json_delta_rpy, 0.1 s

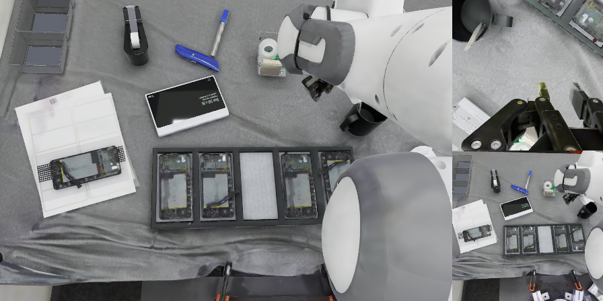R 565 -80 180, -3 -5 -100, -55 83 -3, 31. Camera 154 182 899, 35 -7 -93, -1 -100 7

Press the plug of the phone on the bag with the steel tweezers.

{"arm": {"position": {"x": 3.3, "y": -14.3, "z": 0.4}, "rotation": {"roll": 0.0, "pitch": 0.3, "yaw": 2.6}, "grip": 0.37}}
